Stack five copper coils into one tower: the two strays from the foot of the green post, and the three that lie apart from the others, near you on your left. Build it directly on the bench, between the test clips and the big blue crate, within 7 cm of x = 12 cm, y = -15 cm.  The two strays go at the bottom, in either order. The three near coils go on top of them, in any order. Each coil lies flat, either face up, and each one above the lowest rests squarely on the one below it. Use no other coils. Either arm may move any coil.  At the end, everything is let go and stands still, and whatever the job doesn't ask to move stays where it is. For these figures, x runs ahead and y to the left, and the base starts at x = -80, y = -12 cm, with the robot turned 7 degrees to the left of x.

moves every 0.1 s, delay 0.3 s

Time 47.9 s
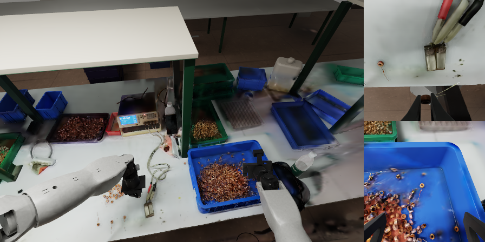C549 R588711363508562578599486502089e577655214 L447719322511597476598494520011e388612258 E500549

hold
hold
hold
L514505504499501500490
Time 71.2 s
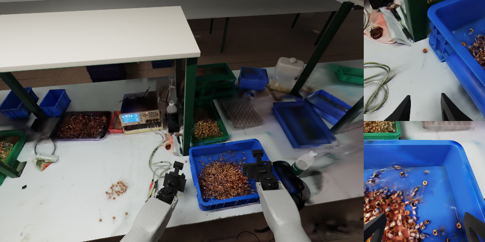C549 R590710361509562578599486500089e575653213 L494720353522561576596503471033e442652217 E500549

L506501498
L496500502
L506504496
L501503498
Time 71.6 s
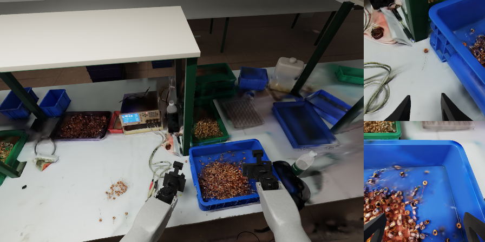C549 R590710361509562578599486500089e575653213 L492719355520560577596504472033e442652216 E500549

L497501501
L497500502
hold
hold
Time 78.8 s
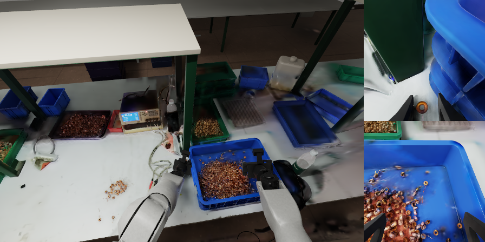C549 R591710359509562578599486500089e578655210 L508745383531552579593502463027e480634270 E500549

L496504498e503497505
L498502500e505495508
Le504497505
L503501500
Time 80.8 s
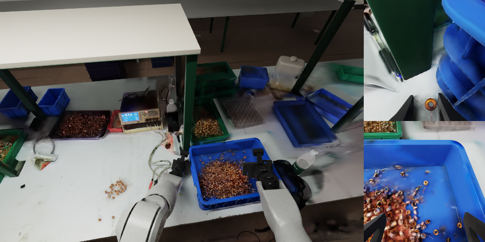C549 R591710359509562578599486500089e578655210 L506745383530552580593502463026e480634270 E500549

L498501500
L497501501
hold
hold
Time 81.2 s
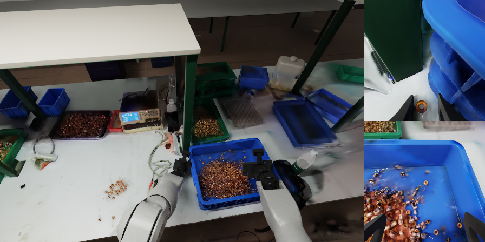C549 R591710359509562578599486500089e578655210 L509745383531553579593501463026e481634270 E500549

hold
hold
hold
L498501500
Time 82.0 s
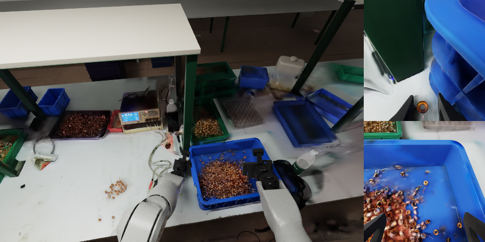C549 R591710359509562578599486500089e578655210 L508745383531553579593502463026e480634270 E500549

L506503499
L505504498
L504504497
L504503498
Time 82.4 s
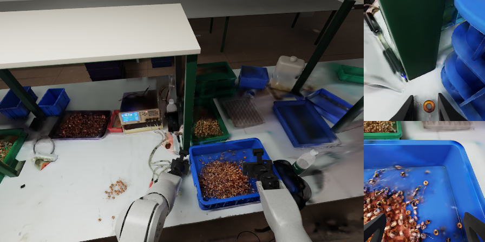C549 R591709359509562578599486500089e578655210 L505745384530552580593502463026e480633272 E500549

L503503497
L503501499
L502503497e501500501
L501502499e501498504
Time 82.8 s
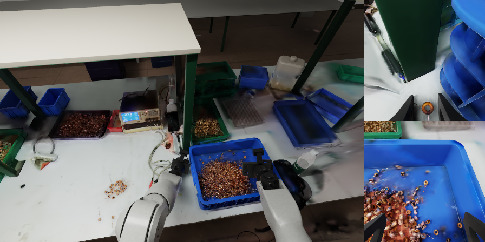C549 R591709359509562578599486500089e578655210 L506745384530552580593502464026e480633271 E500549

L502501500e500498504
L501502499
L498501500
L497502499
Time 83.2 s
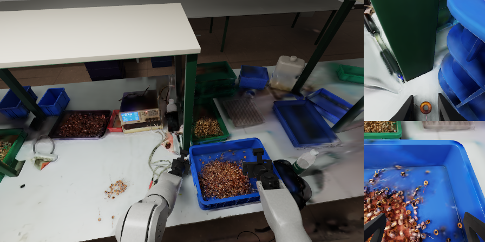C549 R591709359509562578599486500089e578655210 L507745384530552580593502463026e480633270 E500549

L497502499e499499504
L497501501e499496507
Le499497506
L501502499
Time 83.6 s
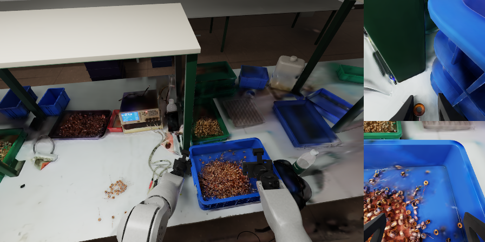C549 R591709359509562578599486500089e578655210 L508745383532552579592502462026e481634270 E500549

L498501501
L498503499e497501501
L498502500
L498502500
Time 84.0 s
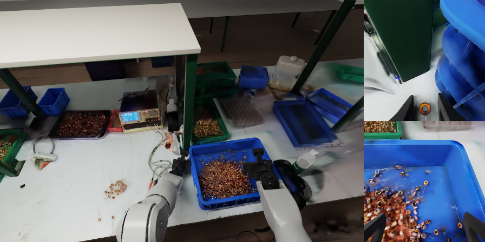C549 R591709359509562578599486500089e578655210 L507745384531552579593502462026e481633271 E500549

hold
hold
L497498498502500502500
L496495496503500504500
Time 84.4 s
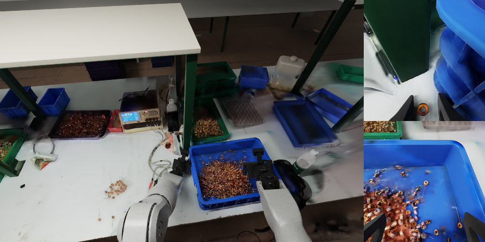C549 R591709359509562578599486500089e578655210 L507745384531552579593502463026e481634269 E500549

L496500493502500503500e500522468
L499507491e498509488
L499507496
L497501505
L497501504
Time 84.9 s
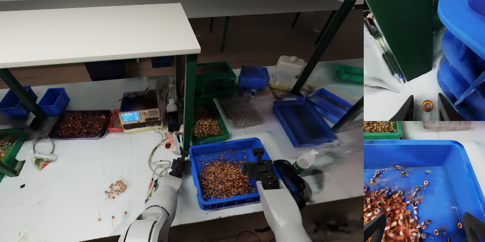C549 R591709359509562578599486500089e578655210 L507745381529552581593505463026e481638263 E500549

L498502502
L497500503
L498501502
L497500502
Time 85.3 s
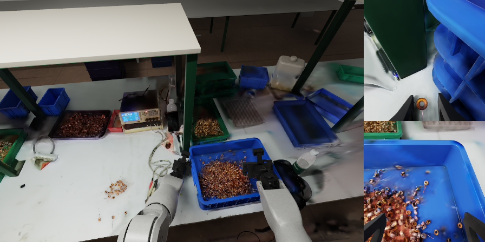C549 R591709359509562578599486500089e578655210 L507745382530552580592505462026e481637265 E500549

L497501500e498503498
L497501501
L498502500
hold
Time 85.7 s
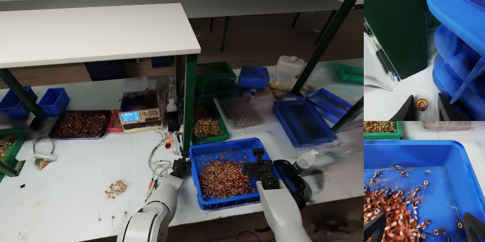C549 R591709359509562578599486500089e578655210 L507745383529552580593505463026e481636266 E500549

hold
hold
hold
hold
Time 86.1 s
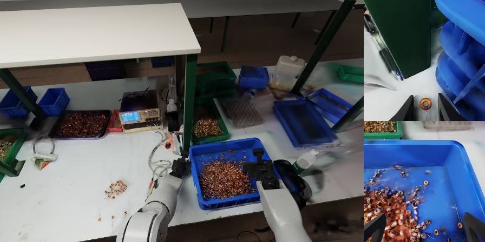C549 R591709359509562578599486500089e578655210 L506745383529552580593505463026e481636266 E500549

hold
L500501500500500500474
L500502499500500500474
L502502499500500500489
L501501500500500500490
L501501500500500500490
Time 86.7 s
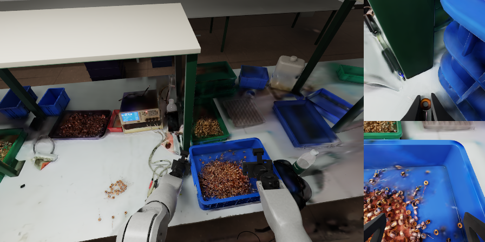C549 R591709359509562578599486500089e578655210 L506745383529552581593506463011e481636266 E500549

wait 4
L495489492
L490478484
L487468464e489551396
L485462446e484549383
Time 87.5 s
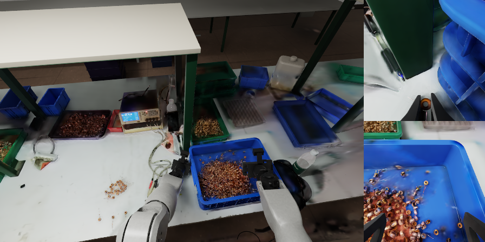C549 R591709359509562578599486500089e578655210 L506745383529552580593506463011e481637264 E500549

L482465438e478542386
L482468431e475536389
L483470428e472529394
L488476438e474521415
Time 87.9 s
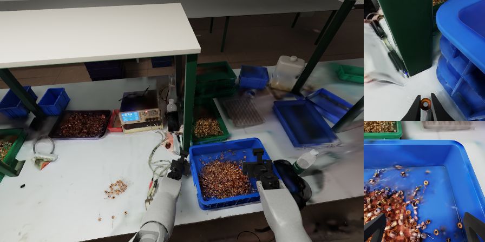C549 R591709359509562578599486500089e578655210 L504739379528552580593506463011e479646247 E500549

L487484437e472516421
L485491438e472511429
L482498441e473507438
L485502460e480504460
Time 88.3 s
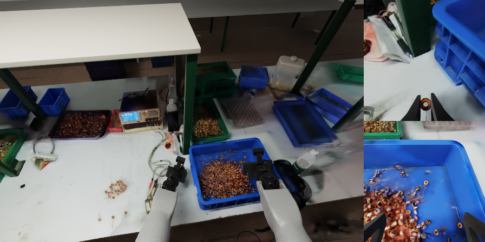C549 R591709359509562578599486500089e578655210 L500733365528552581593506464011e474653226 E500549

L486504467
L486501471
L487497468
L491501477
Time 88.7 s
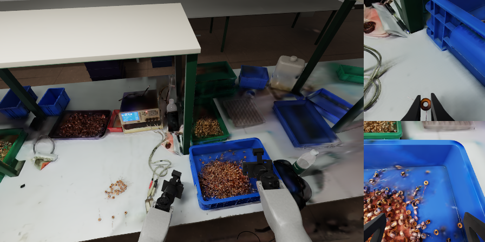C549 R591709359509562578599486500089e578655210 L495733346529553580593505463011e466655206 E500549

L490505475e486499479
L489502476e485498478
L487498478
L490501480
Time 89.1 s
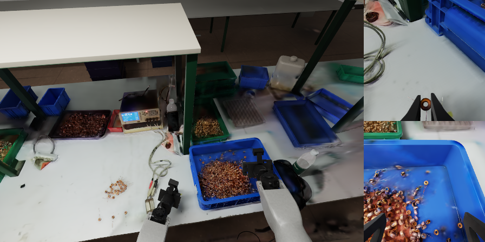C549 R591709359509562578599486500089e578655210 L492733336529553580593505463011e462655196 E500549

L493502483
L498504492
L500506500
L501506504
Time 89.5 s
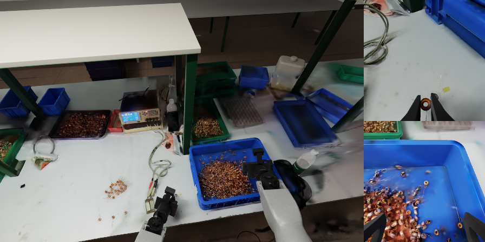C549 R591709359509562578599486500089e578655210 L489733328529553580593505463011e458654189 E500549

L502505505
L502505505
L502506504
L504505504
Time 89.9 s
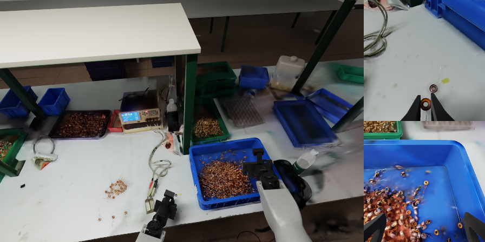C549 R591709359509562578599486500089e578655210 L488736326529553580593506463011e458654189 E500549

L503502503
L502500503
L501499502
L501499502
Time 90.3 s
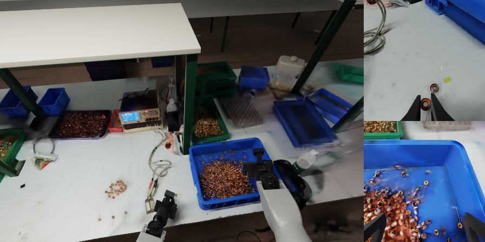C549 R591709359509562578599486500089e578655210 L488738327529553580593506463011e459654190 E500549

L501499502
L501499502
L501499502
hold
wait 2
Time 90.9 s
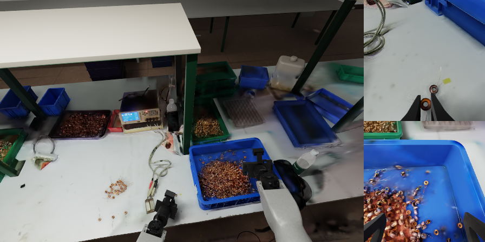C549 R591709359509562578599486500089e578655210 L489738327529553580593506463011e459654191 E500549

hold
L504504504500500500509
L508507506
L510507507
L509505507
L505505505
L503505503
L502506502
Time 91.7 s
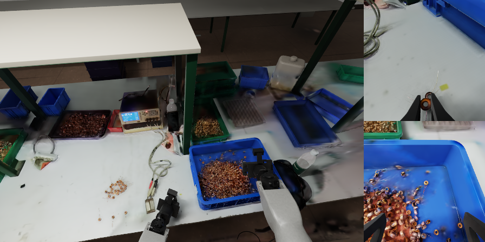C549 R591709359509562578599486500089e578655210 L492740330529552580593506463011e461655194 E500549

L503507502
L502505502
L501503502e494502504
L501503501e493501503
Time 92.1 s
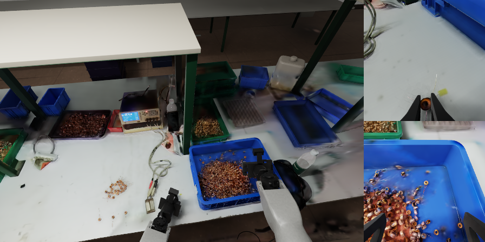C549 R591709359509562578599486500089e578655210 L493742331528552580593506463011e462655196 E500549

L500503500
L494504501
L494504500
L497502500
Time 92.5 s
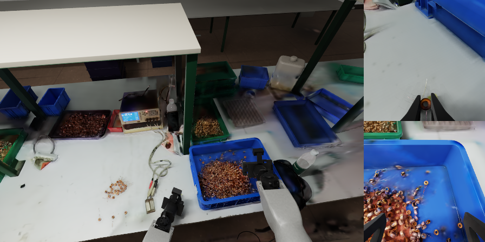C549 R591709359509562578599486500089e578655210 L496742331530552580593505463011e462655197 E500549

L497502500
L497502500
L498502500
L498502499
hold
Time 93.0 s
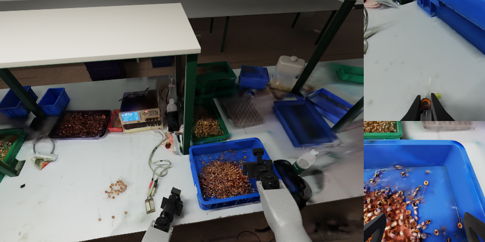C549 R591709359509562578599486500089e578655210 L495742331529552580593505463011e461655198 E500549

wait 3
L498500500
L496500499
L495501499
L496502499
L499502499
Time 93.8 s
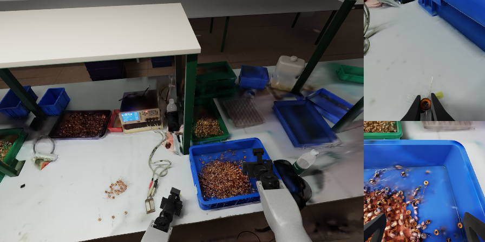C549 R591709359509562578599486500089e578655210 L494743331529552580593506463011e461655198 E500549

L501502499
hold
hold
L501500499
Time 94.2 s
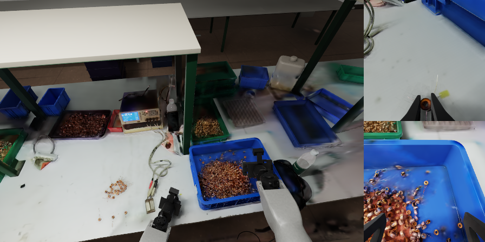C549 R591709359509562578599486500089e578655210 L493743332528552580593506463011e460655198 E500549

L501500497
L501501497
L501502499
hold
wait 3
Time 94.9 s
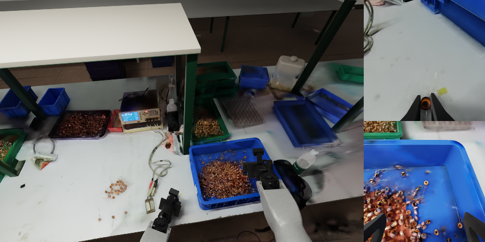C549 R591709359509562578599486500089e578655210 L493743331528552580593506463011e460655197 E500549

hold
L501500501
L501500501
hold
L500502501
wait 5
L500501500500500500523
L500501500500500500523
L500501500500500500513
hold
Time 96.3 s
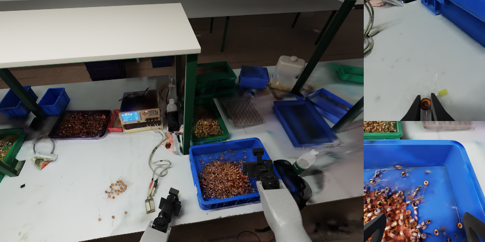C549 R591709359509562578599486500089e578655210 L493743331528552580593506463016e460655197 E500549

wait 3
L497488497
L494474495500499500500
L486473487499497500500
L474486477497494501500
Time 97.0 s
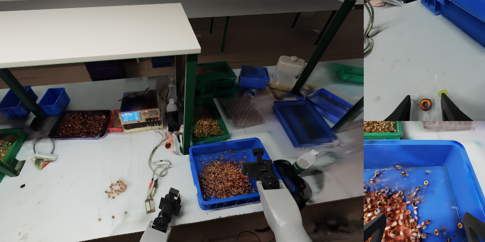C549 R591709359509562578599486500089e578655210 L493742331528553580593506463033e460655196 E500549

L470493472496493502500
L469497472496493501500
L469497475497494500500
L467496479497494501500
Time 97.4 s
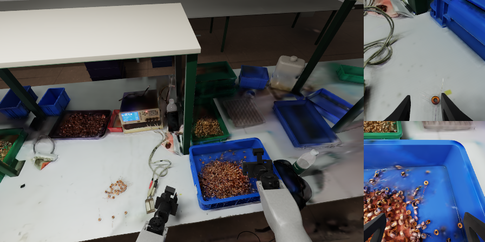C549 R591709359509562578599486500089e578655210 L487732328524553581595506468033e458653188 E500549

L479498487498496501500
L480501488498496501500
L474502487498495500500
L467501485497493501500
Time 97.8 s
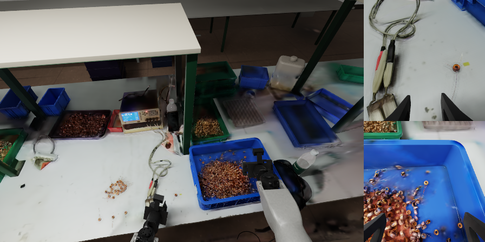C549 R591709359509562578599486500089e578655210 L473731318515558580597506477033e455651177 E500549

L476504487497496501500
L480504487498496500500
L475503486498495500500
L466502485497494501500e490496489
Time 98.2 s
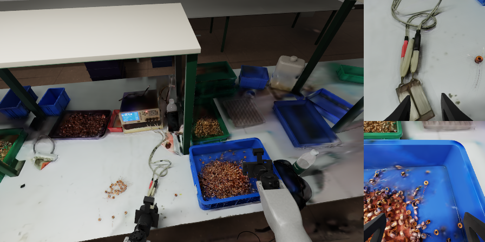C549 R591709359509562578599486500089e578655210 L462731314508561579599507485033e454649173 E500549

L478503489498496501500
L479503488498496501500
L473503486498495501500
L466502485497493501500
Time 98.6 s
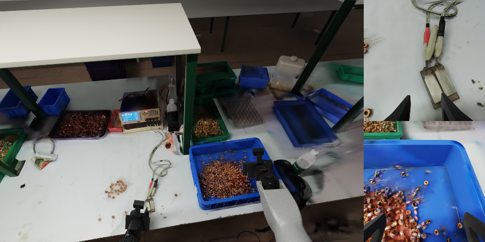C549 R591709359509562578599486500089e578655210 L453732310504562578599506490033e452648170 E500549

L478504488498496500500
L481504489498496500500
L478504489498495500500
L475503489498495501500
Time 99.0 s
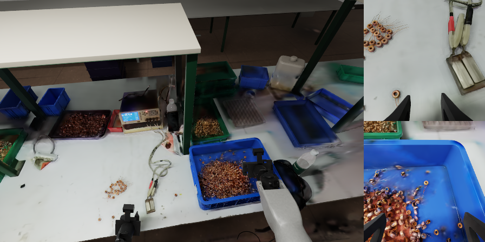C549 R591709359509562578599486500089e578655210 L442732305497565576600508497033e450647168 E500549

L478503489498496501500
L489503493
L495507499
L496510504
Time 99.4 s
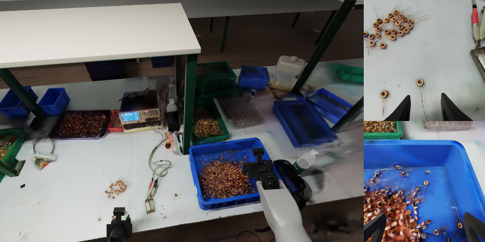C549 R591709359509562578599486500089e578655210 L432733302491566574600509504033e449646166 E500549

L496511505499499500500
L497507507
L498506506
L498507504
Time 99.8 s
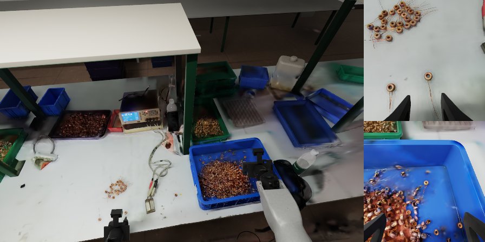C549 R591709359509562578599486500089e578655210 L430736301491567573600509505033e449646167 E500549

L498508503
L498508504
L499504503
L500501502
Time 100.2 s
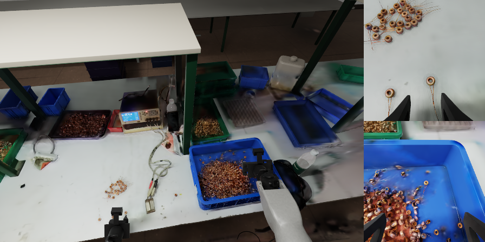C549 R591709359509562578599486500089e578655210 L429738303490568573599509505033e449648170 E500549

hold
hold
hold
L501505505
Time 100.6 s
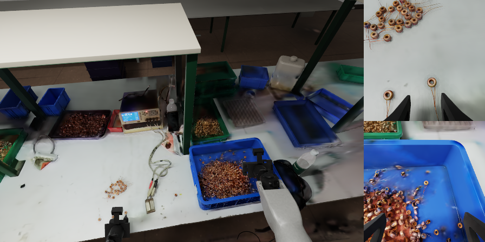C549 R591709359509562578599486500089e578655210 L429740304490568573599509506033e449648172 E500549

L501509510
L501507510
L502505510
L501506508
L502507507
L502505507
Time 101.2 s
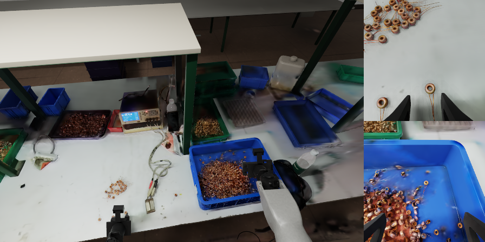C549 R591709359509562578599486500089e578655210 L429742307490568573599508505033e449649174 E500549

L502505507
L501507506
L500506504
L501504502
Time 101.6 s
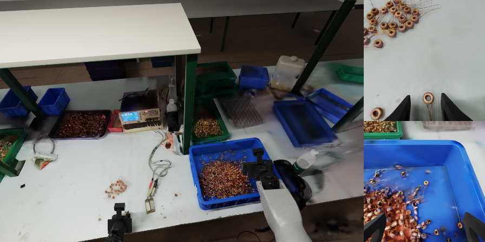C549 R591709359509562578599486500089e578655210 L430743309490567573600508505033e449650177 E500549

L501503502
L501503501
L501502501500500500467
L501501501500500500467
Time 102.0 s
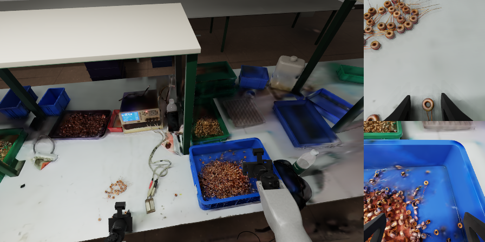C549 R591709359509562578599486500089e578655210 L430745311490567573600508505033e449651179 E500549

L500501500500500500482
L501502500500500500490
L501502500500500500490
L500502500500500500490
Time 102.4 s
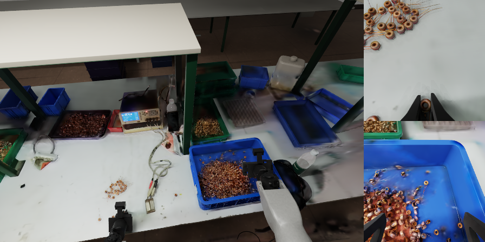C549 R591709359509562578599486500089e578655210 L430745311490567573600508506011e449651179 E500549

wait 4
L503487499
L506474498500501500490
L524465498501506500490
L538468493500510500490
L543480496499511500490
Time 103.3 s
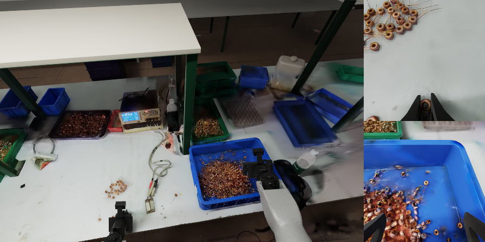C549 R591709359509562578599486500089e578655210 L431740312491567574600508505011e449650177 E500549

L536489501500509501490
L530494505500507501490
L529495510500507500490
L532496513501508500490
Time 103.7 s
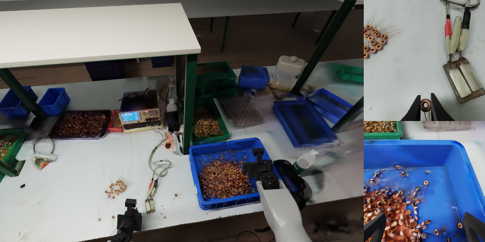C549 R591709359509562578599486500089e578655210 L447732310500567574599507493011e449648172 E500549

L534498514501508500490
L533499513501508500490
L531501512500507501490
L532501512500507501490
